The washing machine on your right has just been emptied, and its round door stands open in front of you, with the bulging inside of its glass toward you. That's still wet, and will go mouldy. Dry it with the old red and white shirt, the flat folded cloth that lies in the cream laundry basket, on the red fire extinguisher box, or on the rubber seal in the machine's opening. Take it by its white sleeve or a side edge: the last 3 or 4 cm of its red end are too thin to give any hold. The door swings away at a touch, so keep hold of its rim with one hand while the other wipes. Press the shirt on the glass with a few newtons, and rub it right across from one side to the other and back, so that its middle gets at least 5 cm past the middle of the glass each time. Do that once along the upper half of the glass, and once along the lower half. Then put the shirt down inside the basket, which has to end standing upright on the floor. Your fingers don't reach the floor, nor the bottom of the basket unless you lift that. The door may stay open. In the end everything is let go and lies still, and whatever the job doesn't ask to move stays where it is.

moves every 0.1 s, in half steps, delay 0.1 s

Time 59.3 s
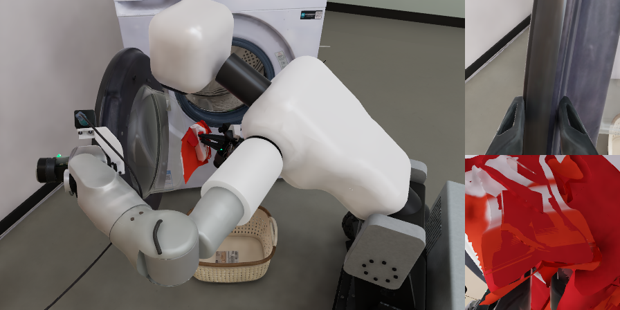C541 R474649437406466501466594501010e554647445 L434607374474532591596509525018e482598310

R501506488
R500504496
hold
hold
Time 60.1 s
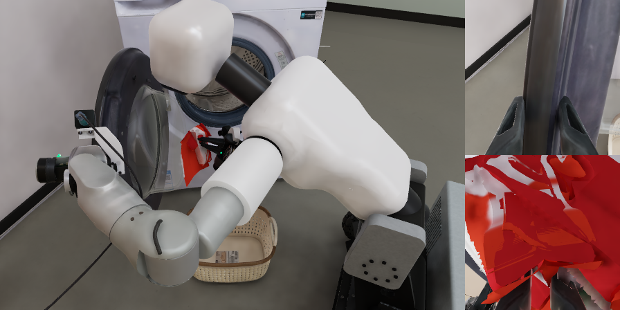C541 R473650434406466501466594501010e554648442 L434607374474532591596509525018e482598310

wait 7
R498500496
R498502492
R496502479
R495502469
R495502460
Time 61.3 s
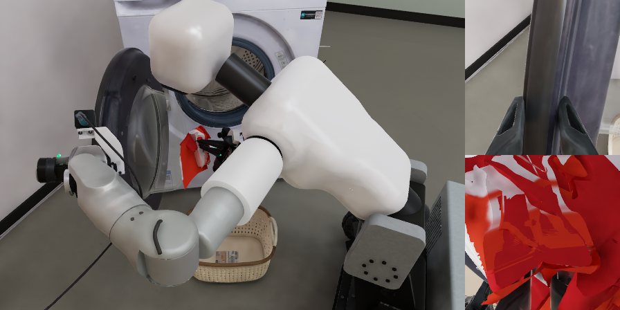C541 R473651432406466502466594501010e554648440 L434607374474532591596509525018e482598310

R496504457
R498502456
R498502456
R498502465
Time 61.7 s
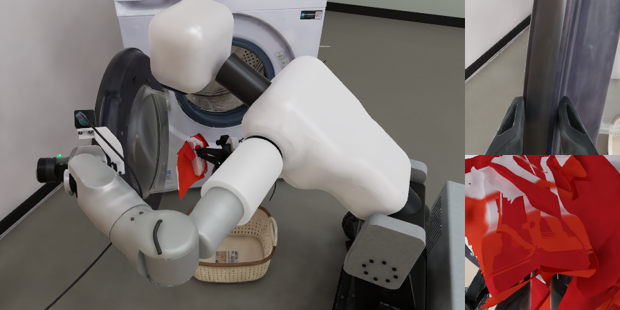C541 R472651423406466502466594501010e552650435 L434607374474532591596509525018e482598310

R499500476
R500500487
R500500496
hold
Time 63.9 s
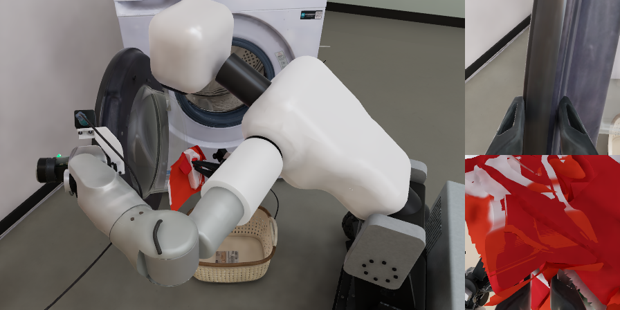C541 R471651411411455502455589501010e547650426 L434607374474532591596509525018e482598310

R495494473
R495494478
R495496487
R497496495e490500507
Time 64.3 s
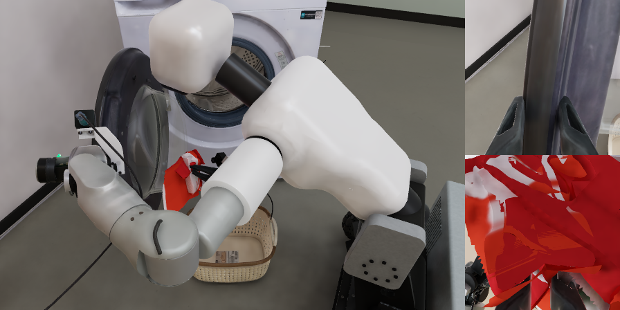C541 R470650406411455502455589501010e544650426 L434607374474532591596509525018e482598310

R498496496e493500508
R498496496
R498496496
R498496496
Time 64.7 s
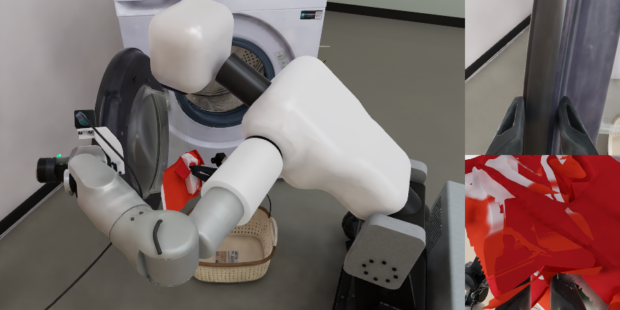C541 R470650406411455502455589501010e543650426 L434607374474532591596509525018e482598310

R498496496
R498496496
R498496496
R498496496
R498496496
R498496496
R498496496
R498494488
R497494481
R497492472
R498492474e482498500
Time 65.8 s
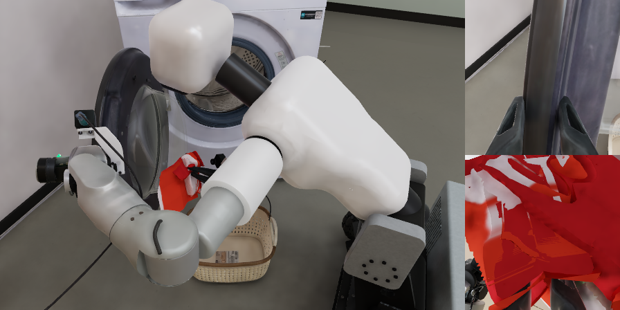C541 R470650404411455502455589501010e543650426 L434607374474532591596509525018e482598310

R500496496503500501490e484500522
R499502521508498503490
R500506534509500500490
R501506540509502500490
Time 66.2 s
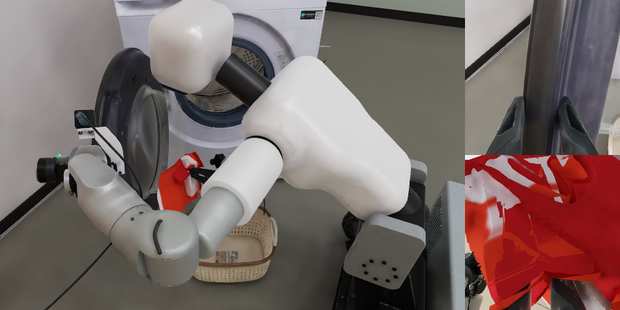C541 R470650404411455499455589503010e541650429 L434607374474532591596509525018e482598310

R501504545512502501490
R500504547513502500490
R501504549513502500490
R502504551513502500490
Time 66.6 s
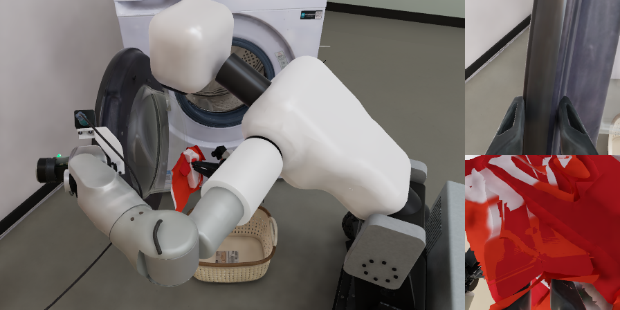C541 R471651412411455495455589511010e543650436 L434607374474532591596509525018e482598310

R502500551513502500490e503488548
R500498552513500500490e500486547
R501498549516500501490
R500496552516502501490
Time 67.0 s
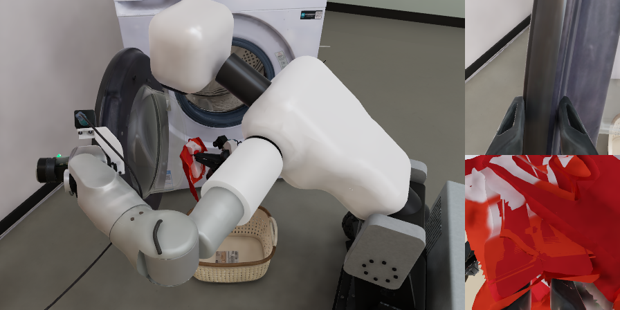C541 R471652422410457489456587519010e544648445 L434607374474532591596509525018e482598310

R499494550513502500490
R499494550513502500490
R501492549512502501490
R499490550508502503490
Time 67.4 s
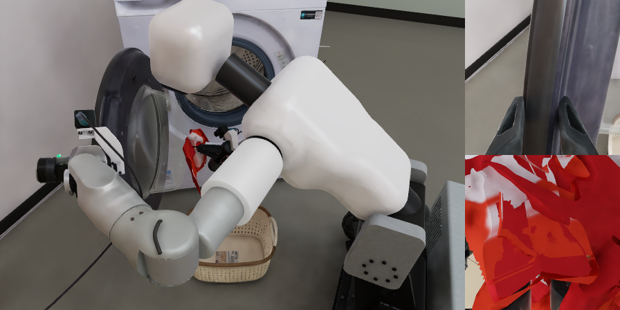C541 R472651431410459485456585528010e546645452 L434607374474532591596509525018e482598310

R499488546507502501490
R498488544507504501490
R498490535505504502490
R498492526
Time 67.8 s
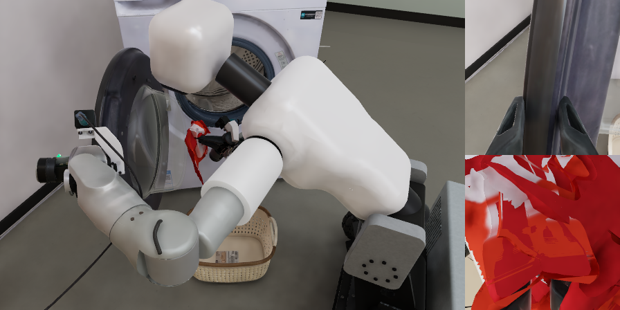C541 R472650438410460482456584532010e547642457 L434607374474532591596509525018e482598310

R498494517
R497496511
R497496506
R497496506
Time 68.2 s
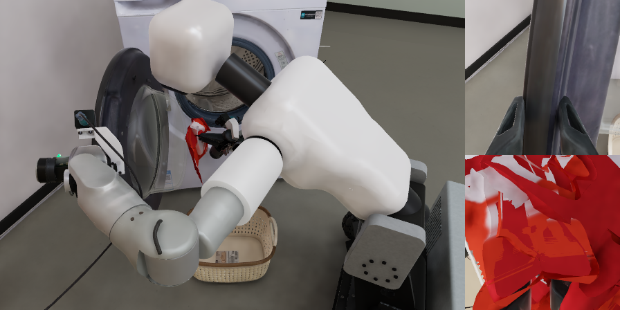C541 R472650440410460482456584533010e547641458 L434607374474532591596509525018e482598310

R497496506
R497496506
R497496506
R497496506
R498496505
R498496505
R497496506
R497496506
R498496505
R498496513503502501490
R497494520505502502490
R497494524507502501490
R496494527507504501490
R497494520505504502490
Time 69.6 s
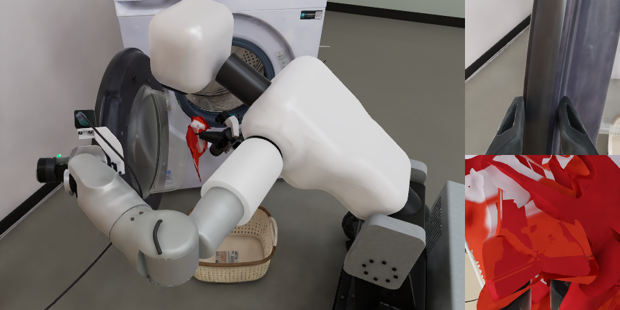C541 R472650442410461479456582536010e547640459 L434607374474532591596509525018e482598310

R496494513
R497494511
R497494511
R496494509
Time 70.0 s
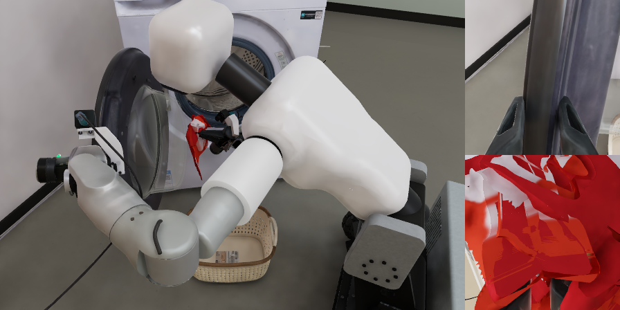C541 R472649443410461479456582537010e547640460 L434607374474532591596509525018e482598310

R496494509
R496494509
R496494509
R496494509
R496494509
R496494509
R496494509
R496494509
R496496500498504501490
R495498491
R495502473495504503490
R496504457494500501490
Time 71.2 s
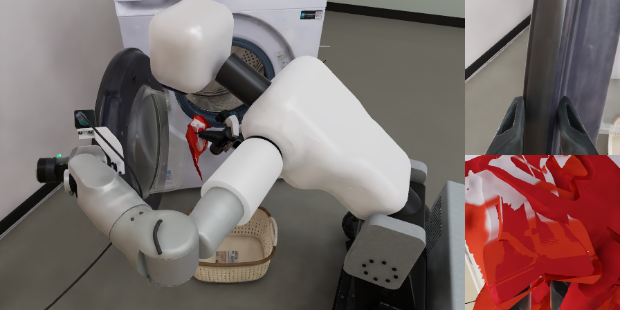C541 R472650443410460482456582537010e547640459 L434607374474532591596509525018e482598310

R497506450493498499490
R496508448491498500490
R495506446489498501490
R496504448489500501490
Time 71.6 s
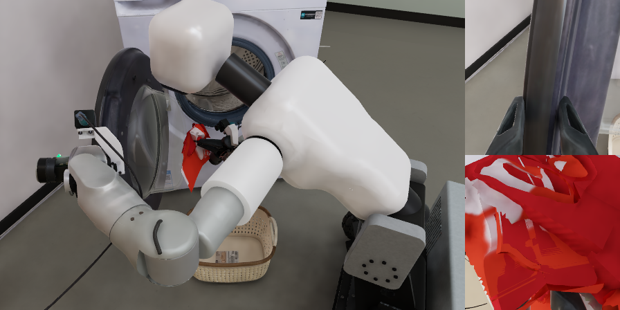C541 R472651434410459485456584532010e546644453 L434607374474532591596509525018e482598310

R496502448489498501490
R495502451489498501490
R495500451491500500490
R496498448491500500490
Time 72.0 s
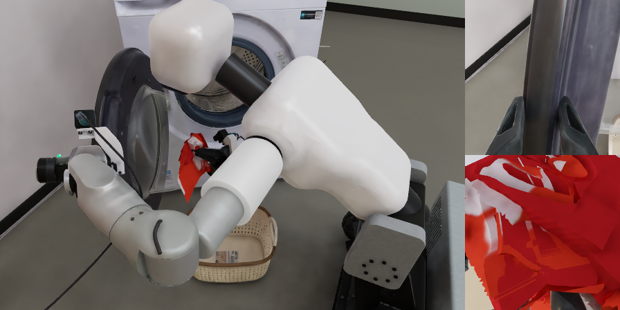C541 R471652424410457488456586525010e544647447 L434607374473532591596509525018e482598310

R496496453489500501490
R495496451489500501490
R496494453489500501490
R497492452489498501490
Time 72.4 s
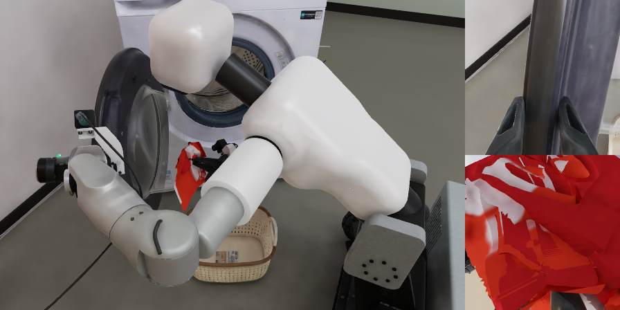C541 R470651414410456492456588519010e542649439 L434607374473532591596509525018e482598310

R497492454489500501490
R497490454489500501490
R497490454491500500490
R496490457492500502490
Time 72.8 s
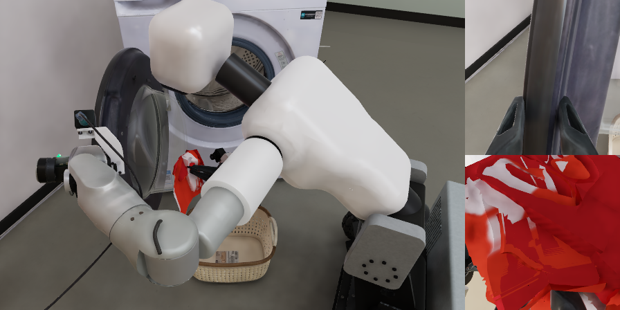C541 R470650405411455495455589512010e540650432 L434607374473532591596509525018e482598310

R498494470494500501490e482498487
R499494480e483498498
R498496492
R499498498
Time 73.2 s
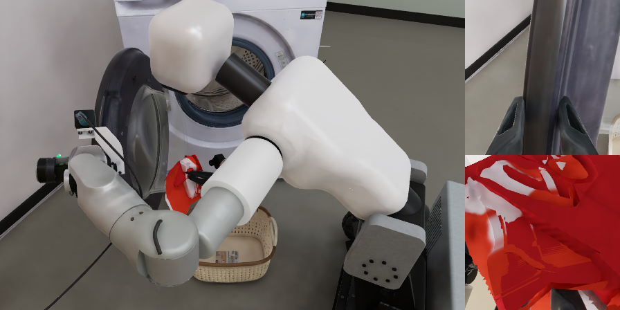C541 R470649399411455497455589509010e538650429 L434607374473532591596509525018e482598310

R498498501
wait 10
R497500499
R496500500
hold
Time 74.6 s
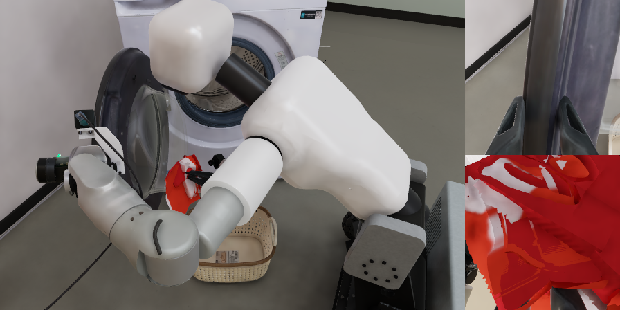C541 R469649399411455497455589509010e537650429 L434607374473532591596509525018e482598310

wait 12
R497498499
R496498500
hold
hold
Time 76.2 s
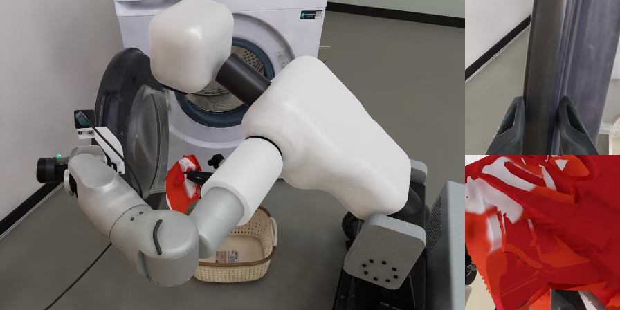C541 R469649399411455497455589509010e537650429 L434607374473532591596509525018e482598310

L504502503
L504502503
L504502503
L504502503
L504502503
L504502503
L504502503
L504502503
L504502503
L504502503
L504502503
R497502508503500501490 L504502503
R500504518507500501490 L504502503
R501506531513500500490 L504502503
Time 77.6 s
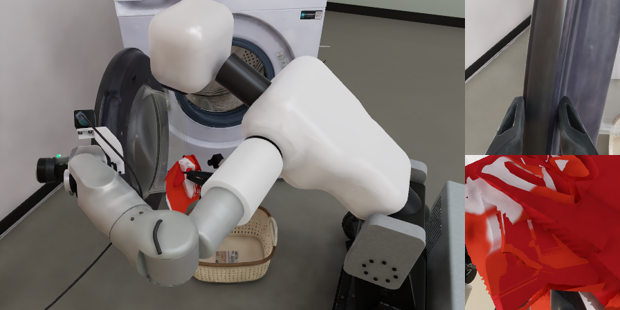C541 R469649400411455495455589510010e537650430 L434607374473532591596509525018e482598310

R500510543515502499490 L504502503
R501510549519504497490 L504502503
R501510549521504498490 L504502503
R501508549523502497490 L504502503
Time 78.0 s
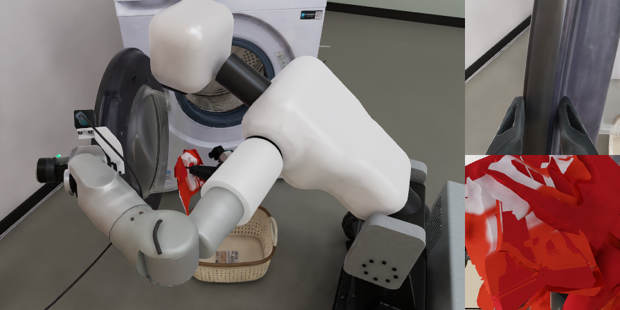C541 R469650406411456489454587520010e539649437 L434607374473532591596509525018e482598310

R499506550526502498490 L504502503
R499506550526504498490 L504502503
R500506552526504498490 L504502503
R501504554526504498490 L504502503
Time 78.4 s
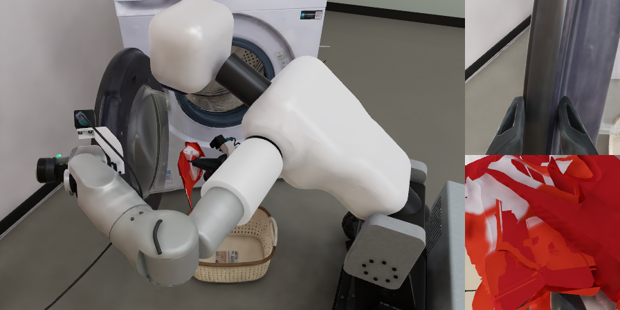C541 R470651416411460479455581536010e541647446 L434607374473532591596509525018e482598310

R500504552526504498490 L504502503
R499502550524504499490 L504502503
R498500553524504499490 L504502503
R498498553522504500490 L504502503
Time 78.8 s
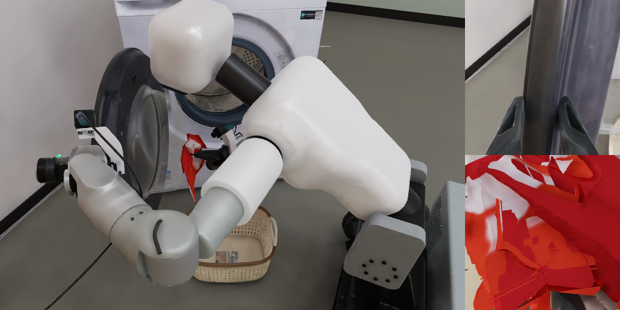C541 R471651423411465472455575548010e543644453 L434607374473532591596509525018e482598310

R498496553520504499490 L504502503
R497496551518504500490 L504502503
R497494551513504500490 L504502503
R497496542511506499490 L504502503
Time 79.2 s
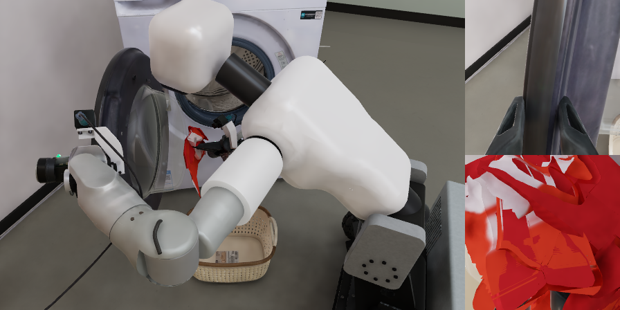C541 R471651431411469466455568557010e544640459 L434607374473532591596509525018e482598310

R497496533507506501490 L504502503
R496496522504506500490 L504502503
R495498516503506501490 L504502503
R496498513 L504502503
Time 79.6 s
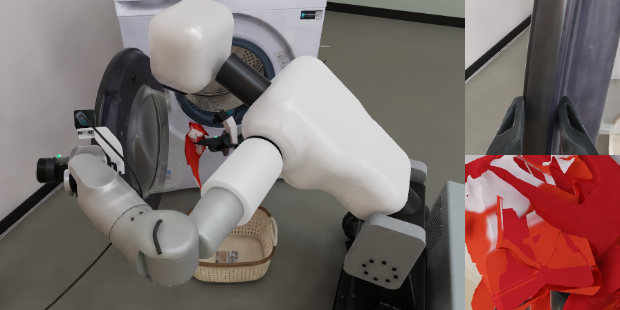C541 R471651434411471465455566560010e545638461 L434607374473532591596509525018e482598310

R496498513 L504502503
R495498512 L504502503
R497498511 L504502503
R498498513 L504502503
R498498513 L504502503
R497498511 L504502503
R497498511 L504502503
R497498511 L504502503
R498498513 L504502503
R497498511 L504502503
R497498511 L504502503
R497498511 L504502503
R497498511 L504502503
R497496524 L504502503
R499494537504504500490 L504502503
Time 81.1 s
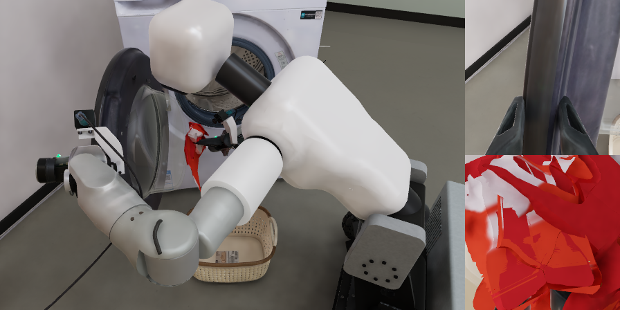C541 R471651434411471465455566560010e545638461 L434607374473532591596509525018e482598310

R496492545507506501490 L504502503
R496492545507506501490 L504502503
R497494533504506500490 L504502503
R496496522502508499490 L504502503
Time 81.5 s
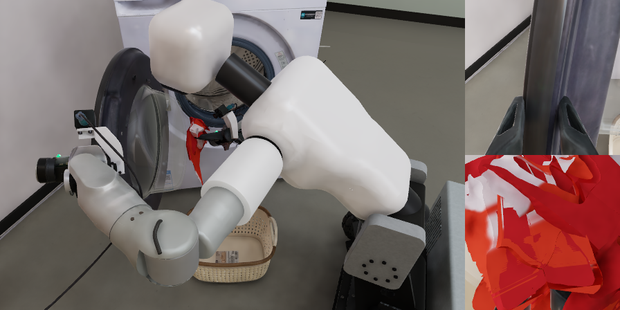C541 R472650440411472464455564562010e545636464 L434607374473532591596509525018e482598310

R497498515500506500490 L504502503
R496498513 L504502503
R496498513 L504502503
R496498513 L504502503
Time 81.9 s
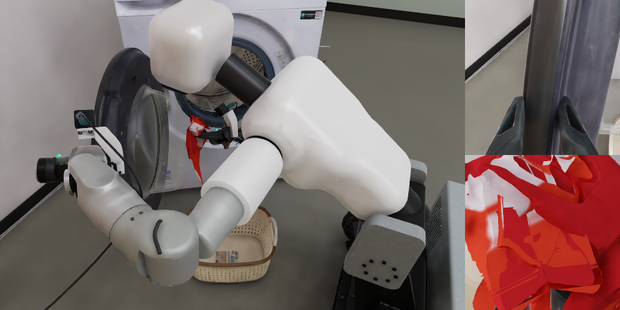C541 R472650440411472464455564562010e546636464 L434607374473532591596509525018e482598310

R496498513 L504502503
R498498513 L504502503
R498498513 L504502503
R496498513 L504502503
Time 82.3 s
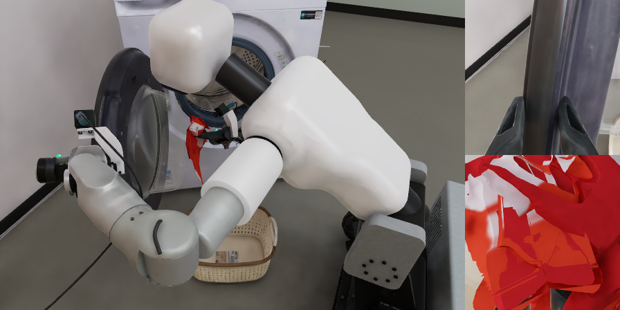C541 R472650440411472464455564562010e546636464 L434607374473532591596509525018e482598310

R496498513 L504502503
R498498513 L504502503
R498498513 L504502503
R496498513 L504502503
R496498513 L504502503
R498498513 L504502503
R495500503498506501490 L504502503
R495500494496506502490 L504502503
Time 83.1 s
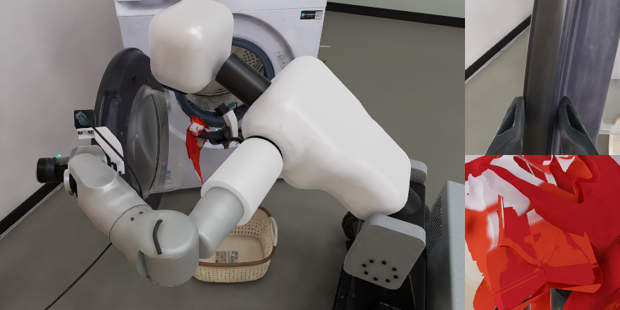C541 R472650440411472465455564562010e546636464 L434607374473532591596509525018e482598310

R495502478494504501490 L504502503
R495504464491502500490 L504502503
R491506453488498499490 L504502503
R490506451486498498490 L504502503
